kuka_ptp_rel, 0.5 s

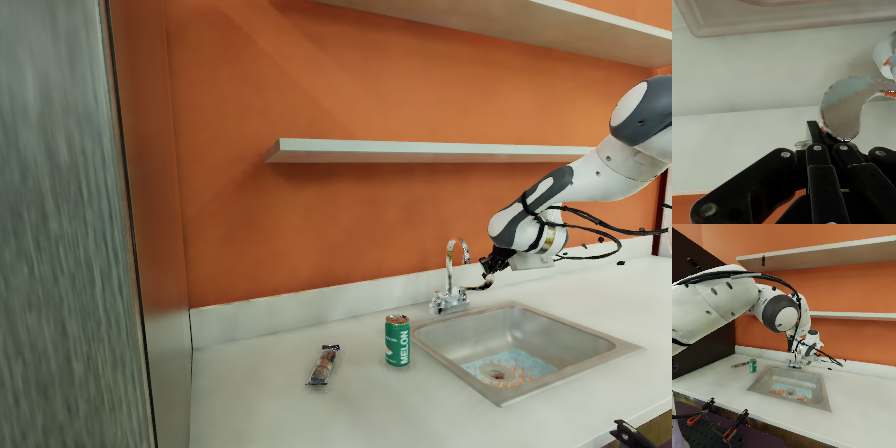R joints -56 56 31 -87 -16 169 -27, 736 -396 96, 60 -6 -80, 10 99 0, 0. Camera -45 457 415, 92 -38 -13, -38 -92 -3

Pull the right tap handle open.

PTP_REL {A1 -2.51, A2 -6.39, A3 0.57, A4 -14.24, A5 0.75, A6 9.28, A7 1.08}
GRIP(0.0)
